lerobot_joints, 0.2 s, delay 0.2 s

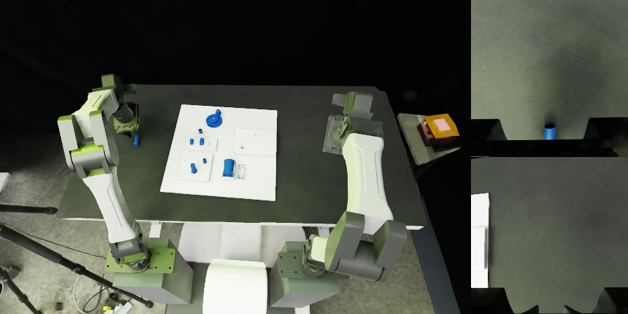R joints -11 73 65 -48 -1 -1, 290 -306 168, 55 -10 -83, -18 -98 0, 29. L joints 14 121 93 -41 3 7, 431 357 31, 34 4 -94, 12 -99 1, 28. Camera -172 -42 878, 52 3 -85, 3 -100 -1
{"right_j1.pos": -11.4, "right_j2.pos": 73.0, "right_j3.pos": 65.4, "right_j4.pos": -48.1, "right_j5.pos": -0.8, "right_j6.pos": -0.7, "right_grip.pos": 39, "left_j1.pos": 14.3, "left_j2.pos": 121.2, "left_j3.pos": 92.6, "left_j4.pos": -41.1, "left_j5.pos": 2.9, "left_j6.pos": 6.6, "left_grip.pos": 37}

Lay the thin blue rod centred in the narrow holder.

{"right_j1.pos": -11.4, "right_j2.pos": 73.0, "right_j3.pos": 65.4, "right_j4.pos": -48.1, "right_j5.pos": -0.8, "right_j6.pos": -0.7, "right_grip.pos": 39, "left_j1.pos": 13.7, "left_j2.pos": 121.5, "left_j3.pos": 90.4, "left_j4.pos": -40.6, "left_j5.pos": 2.0, "left_j6.pos": 6.3, "left_grip.pos": 37}
